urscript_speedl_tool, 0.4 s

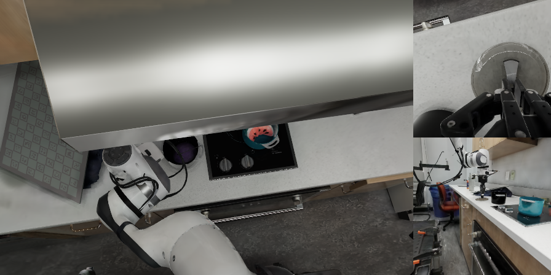R -206 1054 203, 0 100 0, -100 0 7, 12. Camera 1084, 0 95 31, 100 1 0

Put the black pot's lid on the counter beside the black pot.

speedl(in_tool([0.000, 0.000, 0.000, 0.00, 0.00, 0.00]), a=5)
rq_move(246)
